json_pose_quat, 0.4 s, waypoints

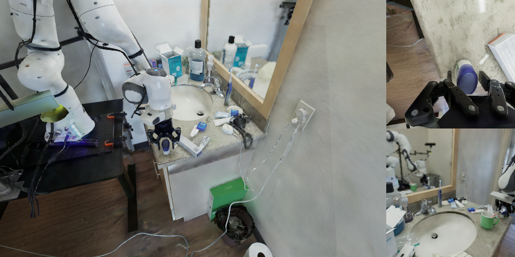R 407 -262 31, -2 -12 -99, 99 -16 0, 58. Camera 378 -809 658, 20 70 -69, 96 -26 1
{"arm": {"position": [0.407, -0.262, 0.031], "rotation": [0.040, 0.761, 0.646, -0.047], "gripper": 0.058}}

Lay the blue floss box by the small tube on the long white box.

{"arm": {"position": [0.424, -0.246, 0.102], "rotation": [0.024, 0.788, 0.614, -0.043]}}
